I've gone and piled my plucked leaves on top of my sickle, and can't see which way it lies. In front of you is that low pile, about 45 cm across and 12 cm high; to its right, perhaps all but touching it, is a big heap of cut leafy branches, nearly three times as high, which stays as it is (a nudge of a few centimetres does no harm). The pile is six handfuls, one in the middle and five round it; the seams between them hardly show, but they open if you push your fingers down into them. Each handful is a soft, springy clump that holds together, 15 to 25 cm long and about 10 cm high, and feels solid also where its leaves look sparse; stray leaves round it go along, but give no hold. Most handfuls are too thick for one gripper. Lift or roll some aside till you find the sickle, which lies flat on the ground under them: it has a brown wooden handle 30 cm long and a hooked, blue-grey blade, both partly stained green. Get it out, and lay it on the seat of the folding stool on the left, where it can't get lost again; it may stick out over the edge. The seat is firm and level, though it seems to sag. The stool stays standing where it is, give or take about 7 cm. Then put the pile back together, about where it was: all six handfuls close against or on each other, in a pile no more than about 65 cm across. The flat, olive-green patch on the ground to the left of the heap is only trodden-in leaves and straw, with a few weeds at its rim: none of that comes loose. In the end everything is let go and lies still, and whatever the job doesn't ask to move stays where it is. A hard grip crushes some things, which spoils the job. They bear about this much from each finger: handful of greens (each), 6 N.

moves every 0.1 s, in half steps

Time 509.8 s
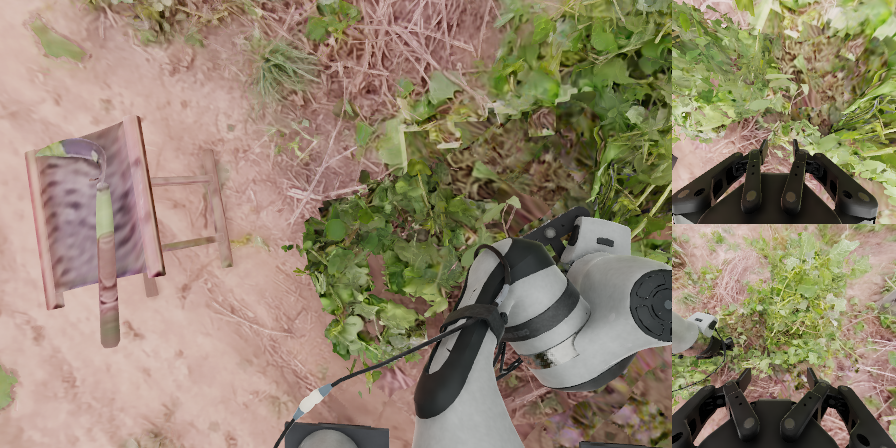C580 R622629219502588547600496502090e605586069 L557702236496600501585503552045e483573169

L526482478502492494500
L526482480502492494500
L527482483502494496500
L527482481502494496500
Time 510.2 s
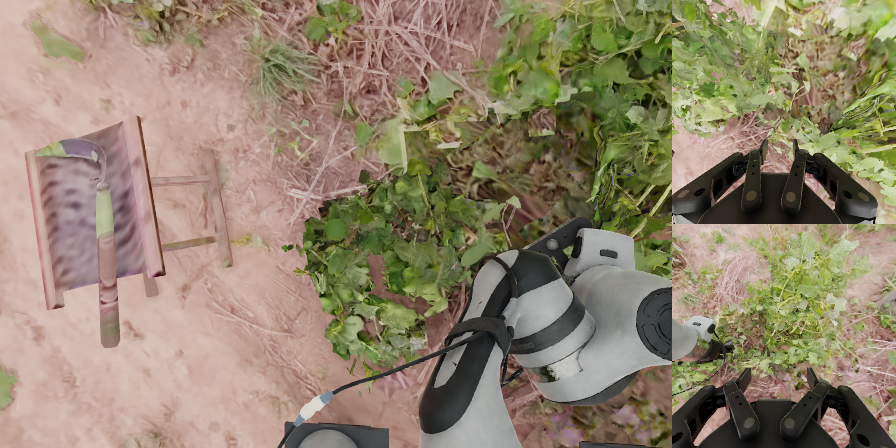C580 R622629219502588547600496502090e605586069 L559701233496600502583502556045e483572167

L529482482502494496500
L529482482502494496500
L527482483502494496500
L524482490
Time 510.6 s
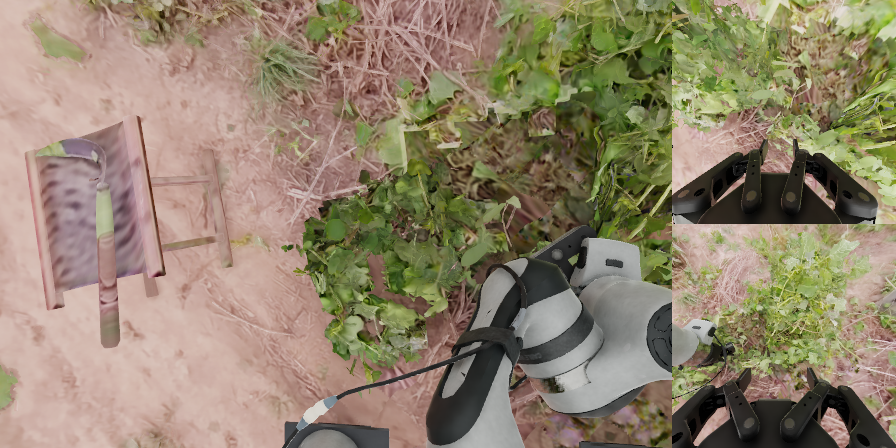C580 R622629219502588547600496502090e605586069 L560701230496600502581502558045e483571165

L521484496
L520484500
L519486501
L520486500
L520486500
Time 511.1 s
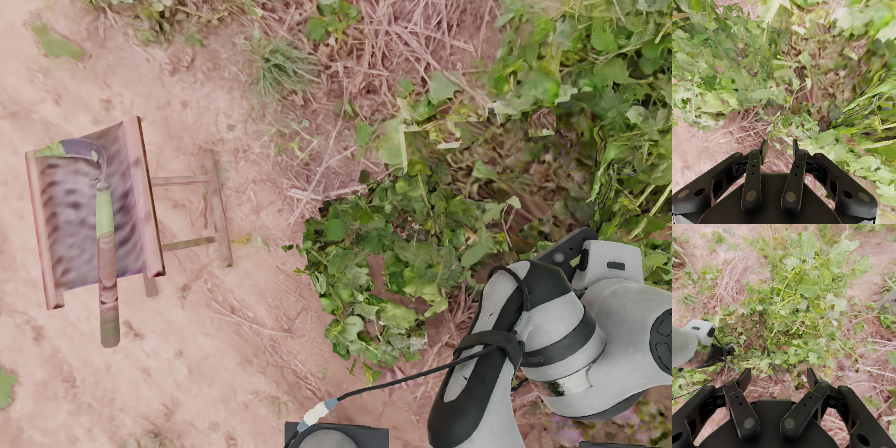C580 R622629219502588547600496502090e605586069 L561700230496600503581501559045e484571165

L518488499
L513490499
L511494500
L506498502
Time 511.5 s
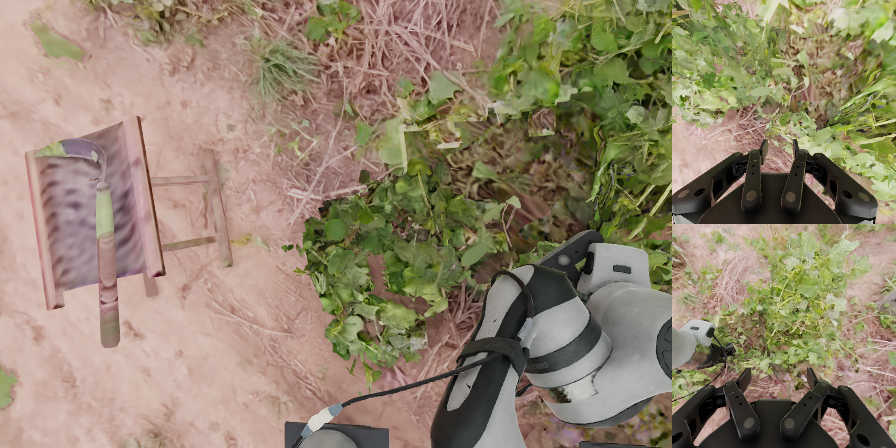C580 R622629219502588547600496502090e605586069 L562699229498600503581500559045e484570164

L503502503
L503502503
L501504503
L502504501
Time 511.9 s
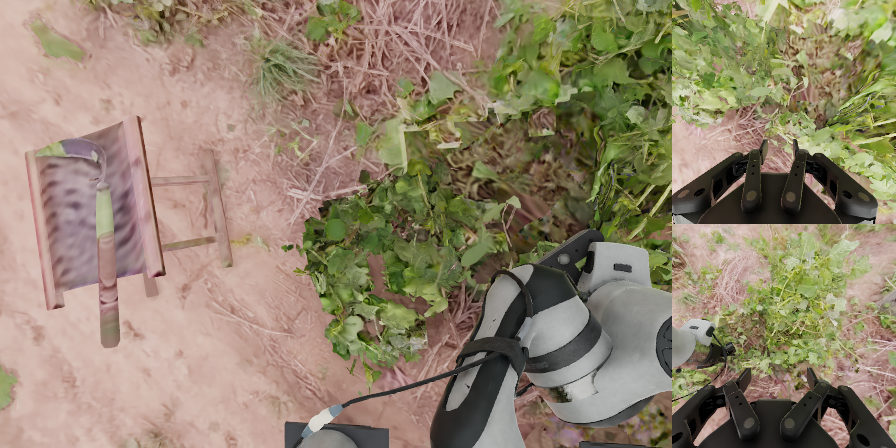C580 R622629219502588547600496502090e605586069 L562698230498600503581500559045e484570164

L502504501
L502504501
L502504501
L502504501
L502504501
L502504501
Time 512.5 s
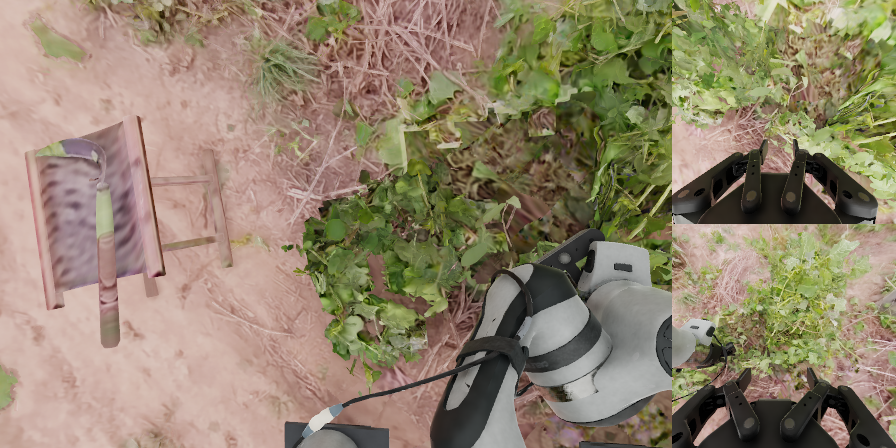C580 R622629219502588547600496502090e605586069 L563699230498600503581500559045e484571164

hold
hold
hold
hold
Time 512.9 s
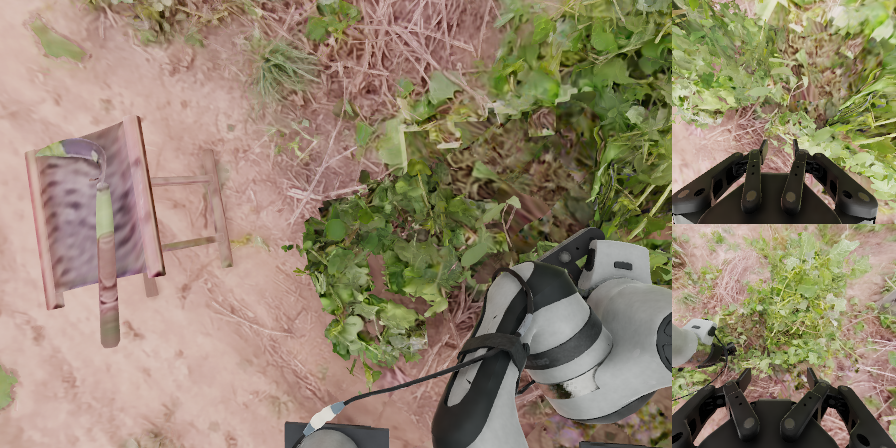C580 R622629219502588547600496502090e605586069 L563699230498600502581500559045e485571164

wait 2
L518512482500494500500
L539526469502486501500
L559540453502480501500
L573550448502476501500
L576554452504476500500
